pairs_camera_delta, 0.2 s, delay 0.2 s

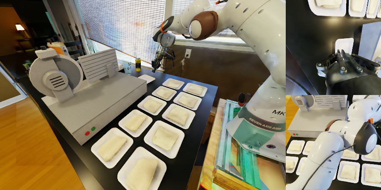R 101 -222 963, -32 91 25, -64 -1 -77, 12. Camera 473, -4 -80 -59

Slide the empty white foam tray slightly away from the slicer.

position x=-17 y=+10 z=+26 rotation rx=+0.5 ry=+1.0 rz=-0.5
